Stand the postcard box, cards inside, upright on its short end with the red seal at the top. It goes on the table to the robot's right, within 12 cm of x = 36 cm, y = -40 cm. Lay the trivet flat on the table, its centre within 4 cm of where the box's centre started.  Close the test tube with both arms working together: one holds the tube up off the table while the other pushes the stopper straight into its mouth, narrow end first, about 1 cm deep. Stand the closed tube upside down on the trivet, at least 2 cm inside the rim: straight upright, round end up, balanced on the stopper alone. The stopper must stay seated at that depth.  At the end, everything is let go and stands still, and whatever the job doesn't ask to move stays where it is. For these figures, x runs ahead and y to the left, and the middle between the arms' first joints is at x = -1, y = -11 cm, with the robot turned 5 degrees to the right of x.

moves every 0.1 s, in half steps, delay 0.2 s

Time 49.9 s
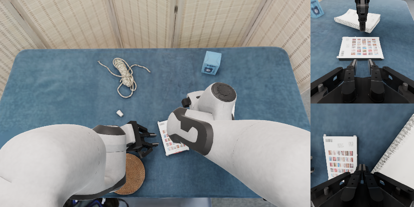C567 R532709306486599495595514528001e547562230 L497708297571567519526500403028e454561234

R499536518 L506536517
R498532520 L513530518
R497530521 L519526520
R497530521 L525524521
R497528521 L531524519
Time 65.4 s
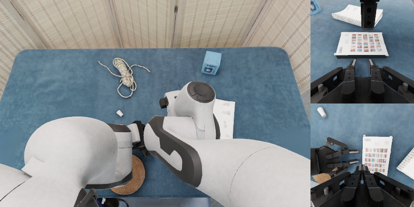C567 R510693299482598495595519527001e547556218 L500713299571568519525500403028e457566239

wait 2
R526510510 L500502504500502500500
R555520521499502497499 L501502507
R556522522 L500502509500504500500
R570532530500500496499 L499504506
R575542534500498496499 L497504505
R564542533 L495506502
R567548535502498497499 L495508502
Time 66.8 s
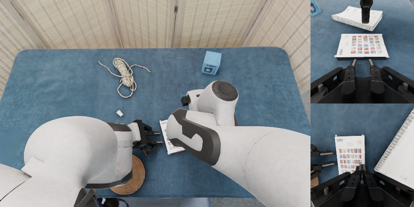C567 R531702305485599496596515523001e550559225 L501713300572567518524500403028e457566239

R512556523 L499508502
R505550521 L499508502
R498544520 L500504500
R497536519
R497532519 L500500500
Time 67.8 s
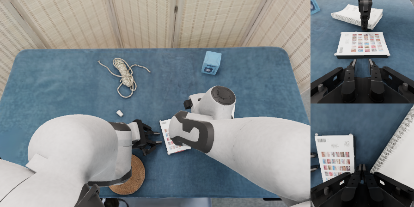C567 R534713306488599496596513524001e549564234 L500714300572567518524500403028e458567240

R496520516 L515500502
R496518516 L518500501
R495516518 L521502500
R495514518 L522504501
R495512518 L522504501
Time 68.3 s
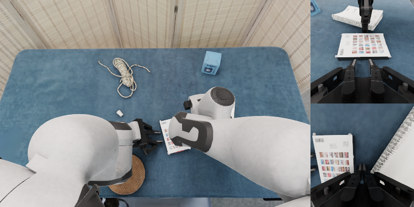C567 R535714306488599496596512524001e549565235 L502713301572567518523500403028e458567240

R496512516 L520506502
R496514516 L520506502
R497512514 L520506502
R497510510 L521508500
R497506505 L522510501
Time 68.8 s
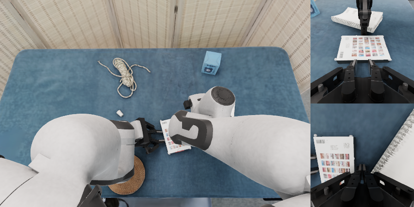C567 R534715308487599496596514525001e549565236 L504713302573566517523500403028e458567240

R500500500 L500500500500500500500
L500500500
hold
hold
L501502498
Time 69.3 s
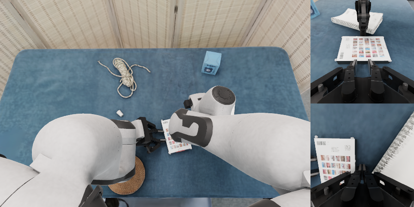C567 R534716308486599496596514525001e549566237 L505713302573566517523500403028e459567240

L503504499
R498500499 L504506500
R497500498 L507506499
R496500500 L509508500
R494502499 L511510501499500502500
R494502499 L513512501
R492502498 L515514502
R492502498 L516516500
R490502497 L518518501500500504500
R490502497 L518518501
R490502497 L518518501
R490502497 L518518501
R490502497 L518518501
R490502497 L518518501
R490502497 L518518501
R490502497 L518518501
R490502497 L518518501
R481500494 L518518501
R472500493 L521518500
R464498491 L521518500
R456496489 L523518499
R452488487 L523518499
R448482487500502500499 L525518500
R448472487 L525518500
R447462484498502503499 L525518500
R446448482497502505499 L526518498
R443436480496502507499 L526518498
R440426476494502510499 L526516498
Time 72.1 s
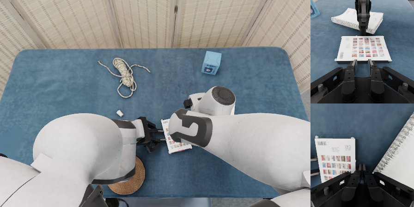C567 R534716309486599497596514524001e549566236 L505713303573566517523500403028e459567241

R438420472495502513499 L527516497
R433418468494502515499 L528514495
R431422464494502515499 L531512494
R428426460493500512499 L529510493
R425430458494498510499 L532508492
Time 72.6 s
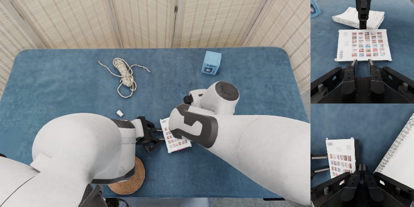C567 R531707309481598497596519523001e550562231 L503713303572567518524501403028e459567241

R422438455493498508499 L530504491
R420446454495500504499 L527502492
R433462456494502503499 L530500491
R436472455493502501499 L530496491
R442480456492502498499 L528494490
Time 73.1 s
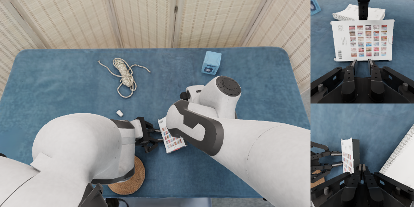C567 R524698308478597497594522525001e551558225 L502714303571568518524501403028e459567241

R446486457492504498499 L525494491
R451490457493502496499 L524494490
R453494458494502494499 L522494489
R457498458493502492499 L520494488
R465502460493502492499 L520494488
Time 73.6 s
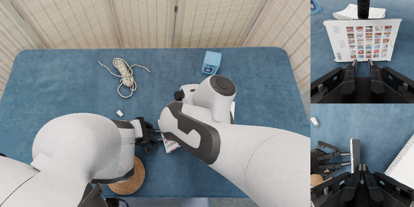C567 R519694306477597498594523525001e550557221 L502714303571568518525500403028e459568241

R469504460494502490499 L518494487500506496500
R476508461494500490499 L514494487500506496500
R486510463494500490499 L514494487
R494512465494500490499 L516494488
R504514468494500490499 L516494488
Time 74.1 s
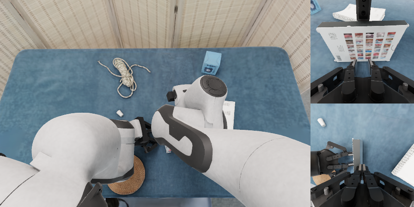C567 R513692305477597498594523524001e549556220 L502714303571568518524500403028e458568241

R508514470494502490499 L516494488
R509514471494502490499 L516494488
R509514471494502490499 L516494488
R509514471494500490499 L516494488
R509514471494500490499 L516494488
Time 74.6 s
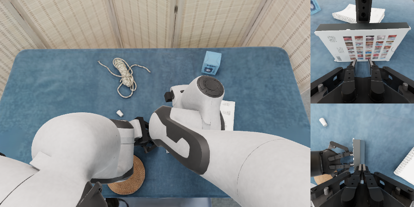C567 R512692305477597498594523524001e549556220 L502714303571568518524500403028e458568241

R509514471494500490499 L502496492
R509514471494500490499 L486496497
R496510482494500490499 L472484493
R484508496494500490499 L457474490
R486508497494500490499 L437454486
R492508498494502490499 L426434482
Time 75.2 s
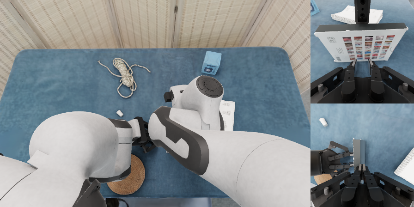C567 R511692304478597498594522524001e548556220 L500714302573567515521499402028e456567241

R501510498496502491499 L432428483
R508504498496502491499 L435424480503494499500
R508500498496502491499 L444430478503494499500
R508498498496502491499 L448440478
R508496498496502491499 L456450480
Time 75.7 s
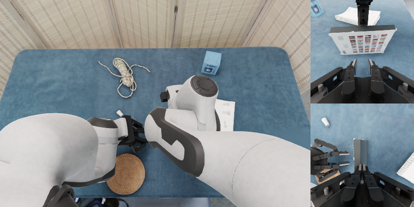C567 R509692304478598497594522524001e548556220 L490706301573567515520500402028e450562236

R509484496495502493499 L457456483
R509470496495502493499 L454458484
R510466494495502493499 L464466487
R512462491496502491499 L474472490
R516462488496502491499 L484478491
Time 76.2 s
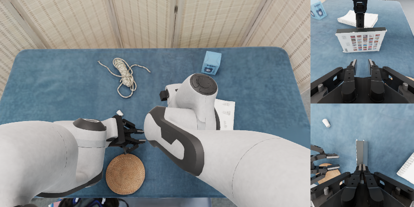C567 R508691305478598497594522524001e548556220 L484701299573567515520500402028e445558231

R518466485496502491499 L489484491
R519470483496502491499 L488486493
R520476481496502491499 L490488494
R520478481496502491499 L490490497
R520480481496502491499 L494492499
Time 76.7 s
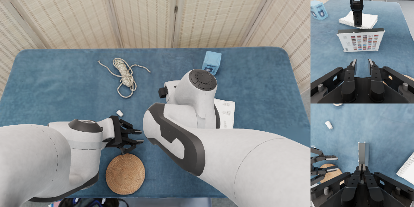C567 R507688306478597497594522524001e548556219 L482699298573567516521500402028e444557229

R520480481496502491499 L496498500
R518480485497502494499
R513484489 L499504502
R509492491 L499504502
R505502491 L501504503
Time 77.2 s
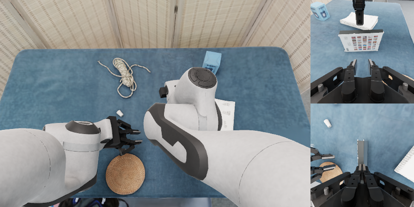C567 R509686305480598495595520524001e548555217 L481697298572567517523501403028e442556226

R499506493 L501504503
R497508496 L501504503
R497504501 L501504503
R499502506 L501504503
R501502507 L501504503
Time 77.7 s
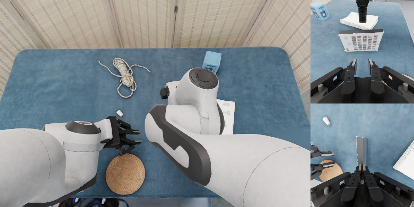C567 R510686303481598494595519523001e549555216 L481697297572567517523501403028e442556226

R501502507 L501504503
R499502506 L501504503
R499502506 L501504503
R497502505 L501504503
R498502503 L501504503
R498502503 L501504503
L501504503
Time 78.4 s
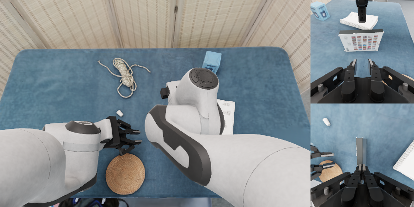C567 R510685304481598495595519523001e549555216 L481697298572567517523501403028e442556226

L501504503
hold
hold
hold
hold
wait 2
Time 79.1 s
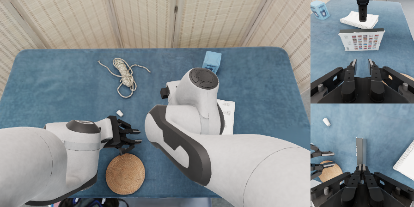C567 R510685304481598495595519523001e549555216 L481698298572567517523501403028e443556227

R498506492514500496540
R497510480524500493540
R496514461538502489540
R497512439543502488540
R500508429545504488533
R504502427544504490520
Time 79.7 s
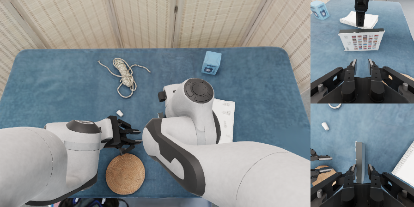C567 R508689305486598512596510526042e548554215 L481698298572567517522500403028e443556227

R510508441532504495507
R512516461522504498500
R519512478513504501500
R518518492506506501500
R510522499
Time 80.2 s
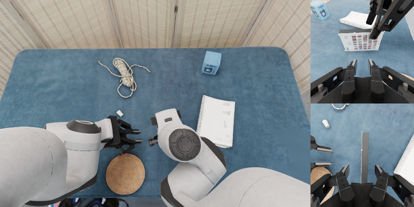C567 R507692297491594532596500527062e549554213 L481698298572567517522500403028e443556227

R503526504
R499520506
R500518509
R500518512
R501518510
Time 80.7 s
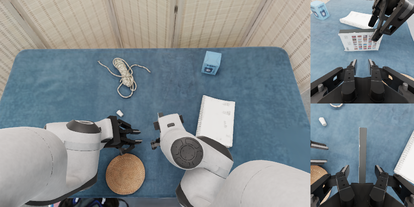C567 R508696296491594532596500527062e548555216 L481698298572567517522500403028e443556227

R503520511
R501518510
R501512510
R502506508
R502502508
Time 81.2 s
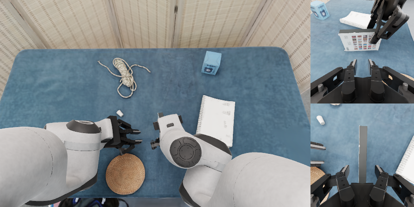C567 R508699297491594532596500527062e547556219 L481698298572567517522500403028e443556227

R503500506
R504498505
R503500504
hold
hold
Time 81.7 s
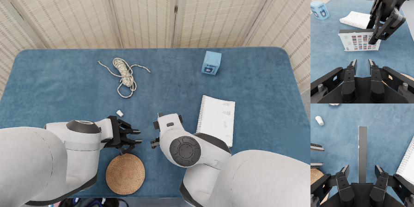C567 R508699298491594533597500526062e546557220 L481698298572567517522500403028e443556227

hold
hold
hold
hold
R500500500500500500460 L501498498500500500540
R500500500500500500460 L501498498500500500540
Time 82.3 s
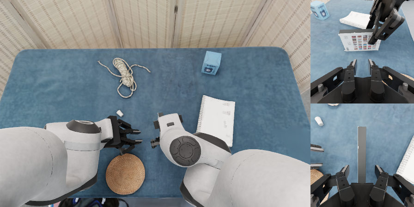C567 R508699298492594533597500525062e546557220 L481698298572567517522500403028e443556227

R500500500500500500460 L501498498500500500540
R500500500500500500460 L501498498500500500540
R500500500500500500472 L501498498500500500528
R503500499500500500482 L501498498500500500515
R503500499500500500485 L499500497
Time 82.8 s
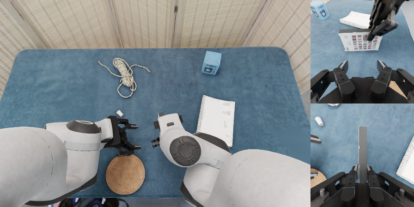C567 R508699298491594533597500525015e546557220 L481698298572567517522500403082e443556227

R503500499500500500485 L499500497
R503500499500500500485
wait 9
R500478500497500498490
R501470498
R505440496491498495490
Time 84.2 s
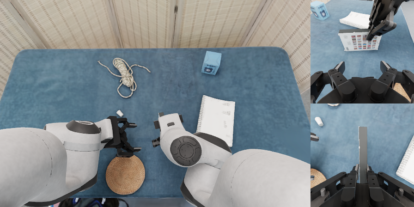C567 R508699298491594533597501525015e547556219 L481698298572567517522500403084e443556227

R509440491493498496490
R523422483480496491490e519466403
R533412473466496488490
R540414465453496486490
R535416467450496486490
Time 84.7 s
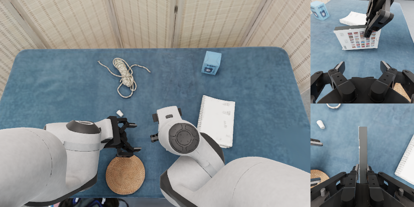C567 R509694299494597523597500524015e549554215 L481698298572567517522500403084e443556227

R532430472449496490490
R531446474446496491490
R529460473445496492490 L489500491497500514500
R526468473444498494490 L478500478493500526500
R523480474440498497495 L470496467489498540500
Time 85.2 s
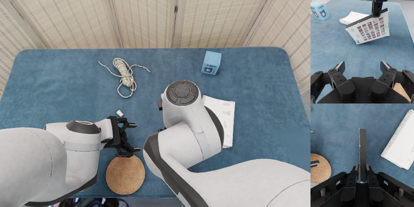C567 R518682294506600495597495524010e550552208 L481698298572568517522500403084e442556226

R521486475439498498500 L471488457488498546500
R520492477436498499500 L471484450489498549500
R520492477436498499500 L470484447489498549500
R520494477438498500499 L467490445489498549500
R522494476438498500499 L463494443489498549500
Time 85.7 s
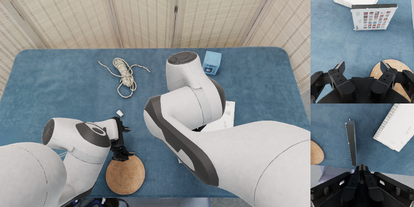C567 R528677289517589458597493524001e550556219 L473698291547588510523499403084e440552218

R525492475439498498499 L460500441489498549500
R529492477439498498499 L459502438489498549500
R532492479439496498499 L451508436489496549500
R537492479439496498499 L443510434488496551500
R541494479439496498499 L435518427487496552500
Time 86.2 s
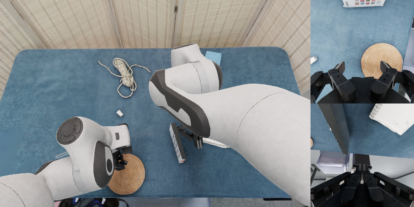C567 R537678284521568430597494523001e549566236 L466697282516599503522499402084e437550208

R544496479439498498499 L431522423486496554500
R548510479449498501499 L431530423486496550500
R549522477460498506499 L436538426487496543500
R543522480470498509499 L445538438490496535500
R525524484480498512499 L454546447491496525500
